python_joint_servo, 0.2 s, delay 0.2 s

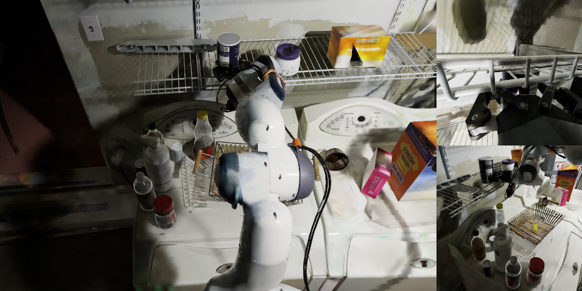R joints -14 20 12 -93 137 153 -144, 841 -19 346, 97 26 -1, -26 97 2, 87. Camera -237 114 1102, 65 -6 -76, -9 -100 1
arm.servo_j([-0.237, 0.351, 0.203, -1.615, 2.396, 2.678, -2.506])
arm.gripper.move(0.087)

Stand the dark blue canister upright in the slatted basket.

arm.servo_j([-0.226, 0.378, 0.195, -1.576, 2.379, 2.684, -2.503])
arm.gripper.move(0.088)
